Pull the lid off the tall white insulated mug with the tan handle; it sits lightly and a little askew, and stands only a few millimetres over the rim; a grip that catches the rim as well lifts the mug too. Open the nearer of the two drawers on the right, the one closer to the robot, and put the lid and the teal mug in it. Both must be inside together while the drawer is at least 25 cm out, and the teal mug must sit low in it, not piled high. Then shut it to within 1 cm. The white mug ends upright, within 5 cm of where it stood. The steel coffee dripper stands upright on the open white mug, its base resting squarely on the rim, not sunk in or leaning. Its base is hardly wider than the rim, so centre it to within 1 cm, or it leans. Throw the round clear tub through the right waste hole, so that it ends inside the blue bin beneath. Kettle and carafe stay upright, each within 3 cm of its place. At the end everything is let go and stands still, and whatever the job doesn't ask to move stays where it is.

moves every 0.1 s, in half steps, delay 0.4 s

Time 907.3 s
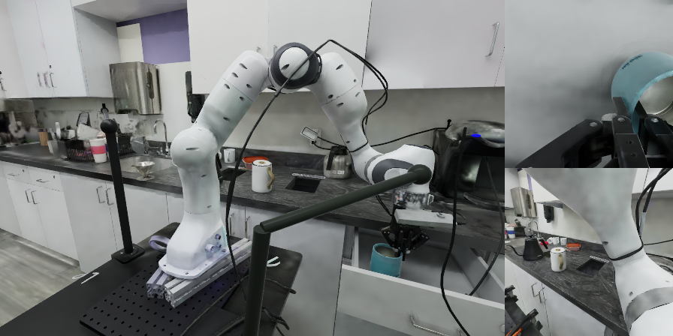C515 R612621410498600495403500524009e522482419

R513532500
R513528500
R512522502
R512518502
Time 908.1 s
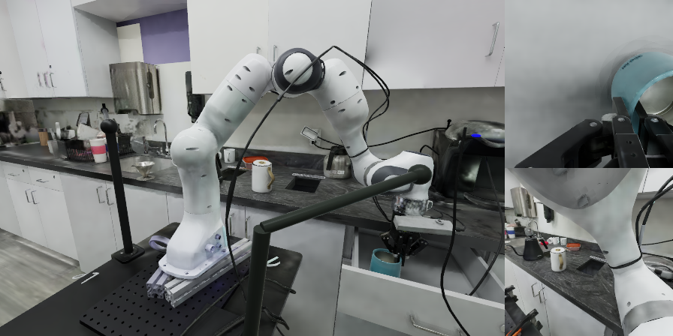C515 R613626410498600495403500524009e524485419

R507510501
R504506501
hold
hold
hold
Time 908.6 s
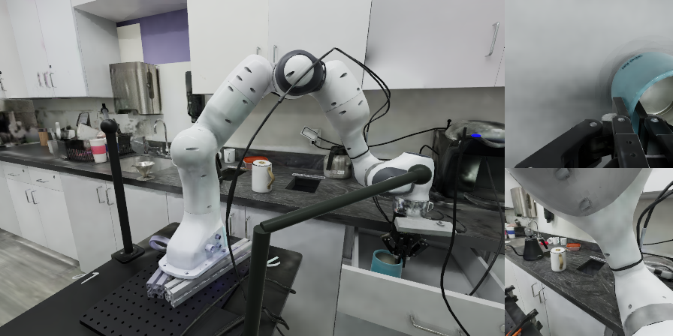C515 R614627409499600495403500524009e525486419

R499496502
R497496500
R497498500
R497498500
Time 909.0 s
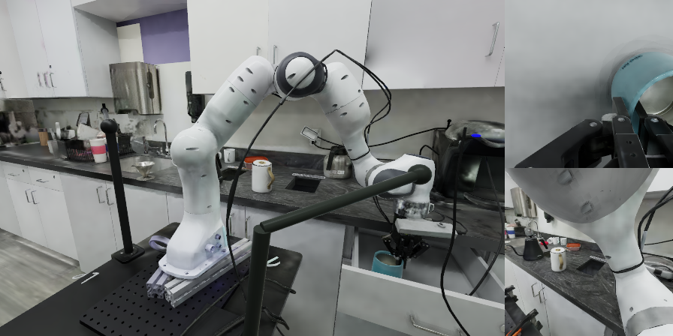C515 R614628409499600495403500524009e525487419

R497498500
R497498500
R497498500
R497496500500500500540
R497496500500500500540
R497496500500500500540
R497496500500500500540
R494472501499500502540
R494446501499500502540
R488404506500498503540
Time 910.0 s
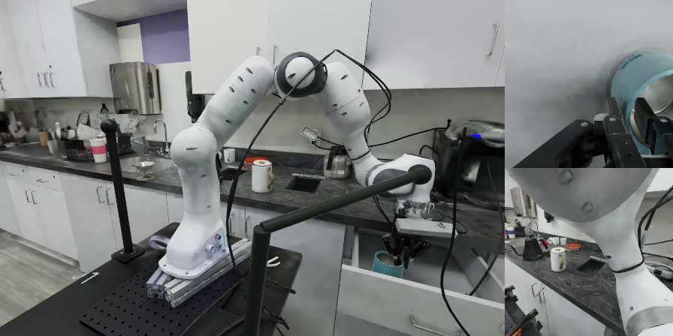C515 R614627410499600495403500524030e525486419

R477372512500498503531
R454364535502494504521
R430368557501490506512
R410384579501486506500
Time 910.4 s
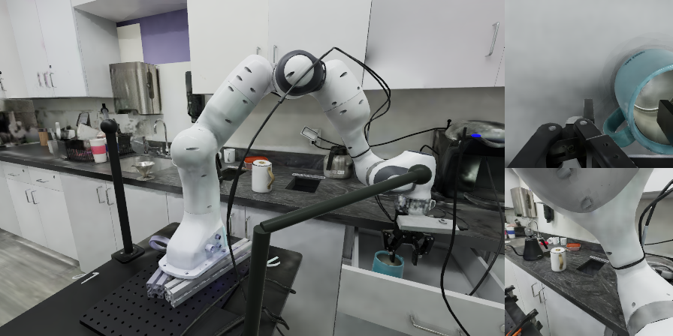C515 R616622410500600495403502523067e522483419

R400398591501484506500
R402418585501484506500
R408434575499486504500
R416446565499490504500
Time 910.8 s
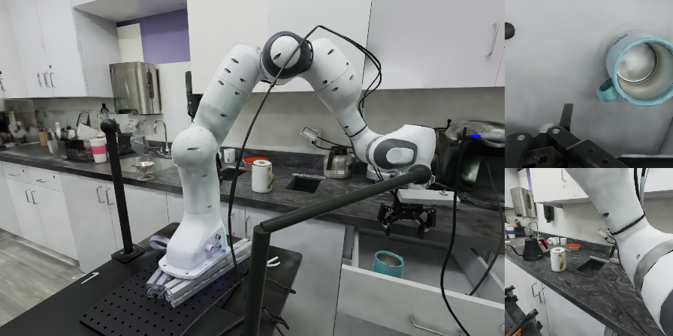C515 R613603417501600496402502520089e513473421

R436466541497494503500
R439470540497494503500
R439472546497494503500
R433470557497492503500
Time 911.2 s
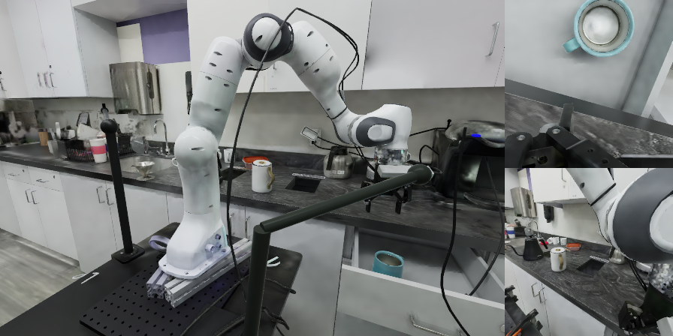C515 R602591431500600497401501512089e502464424

R445474545497494503500
R442472548497494503500
R441470550497494503500
R435468558496492502500
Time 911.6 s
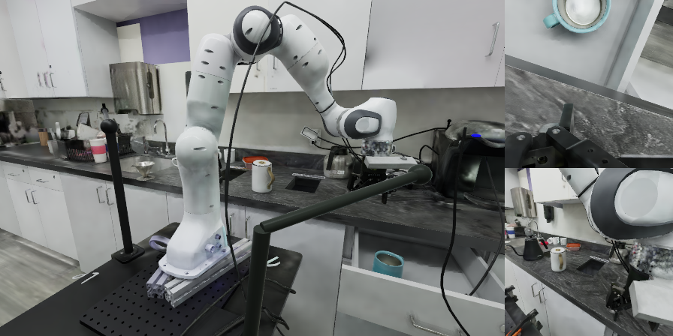C515 R595587439500600498400500508089e495460426

R446474544496494502500
R444472547497494500500
R441472547497494500500
R436468556497494503500
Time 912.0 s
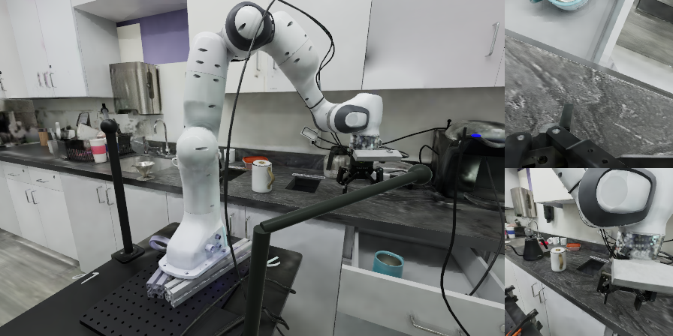C515 R589584448500600498400500504089e489457427

R446474544
R445472545497496503500
R442472548499494502500
R435470558499494502500
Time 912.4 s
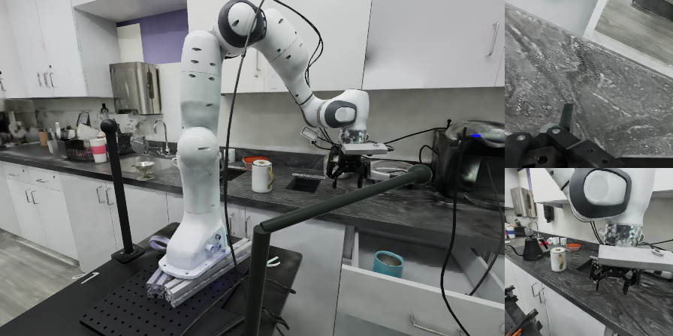C515 R582580456500600498400500499089e483455428

R446476544
R445474545497496500500
R442472548497494500500
R435470558499492502500
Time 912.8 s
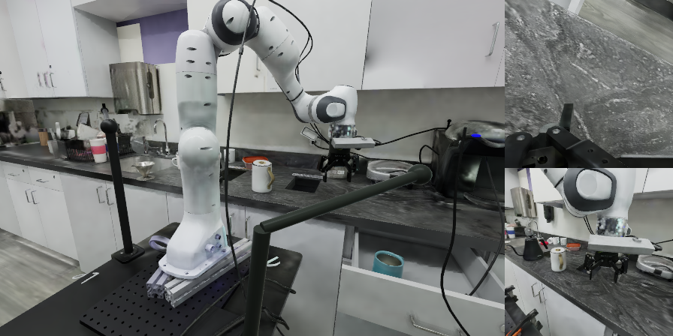C515 R575577465500600498400500495089e478454428

R447476542499494502500
R445474543499494502500
R443472544497494500500
R436470553497494500500
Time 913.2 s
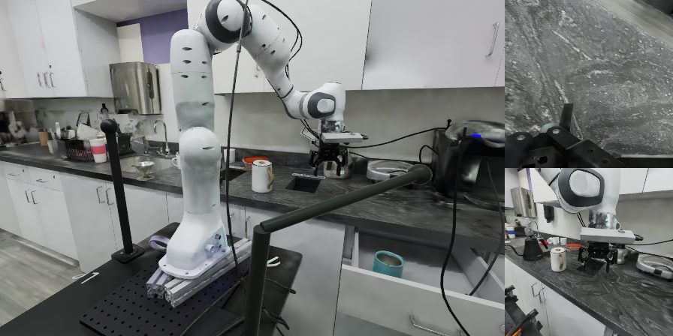C515 R568573474500600499400500491089e473452428

R447476542
R446474544497496500500
R443474544496494502500
R437472555497494503500
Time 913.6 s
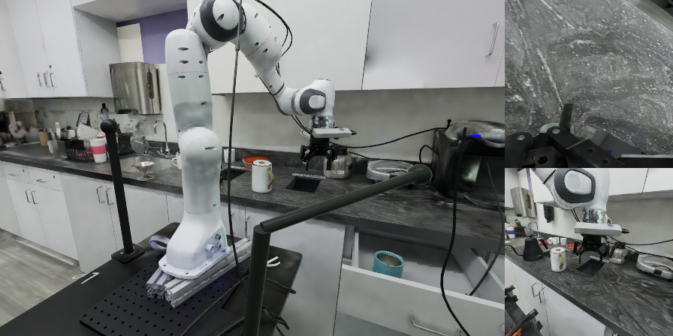C515 R561570482500600499401500486089e468452428

R450478539
R449474544497496500500
R448472545497494500500
R440470554497494500500
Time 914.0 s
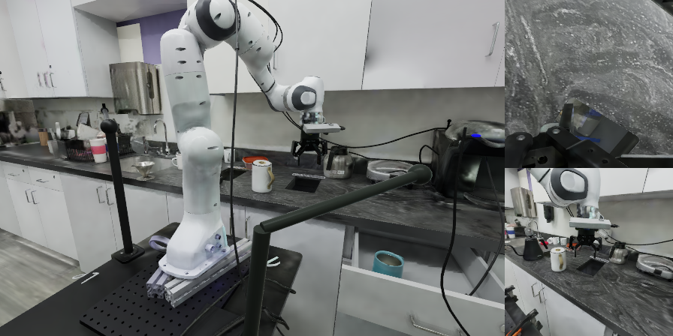C515 R553567491500600499402500482089e464451428

R453474542
R447474542497496500500
R442474543497494500500
R434474549497492500500
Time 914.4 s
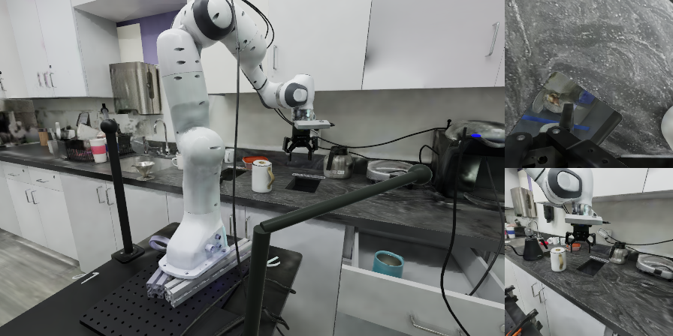C515 R545564499500600500402500478089e461451428

R447478537
R442480533497496500500
R436482531497496500500
R424482533497494500500
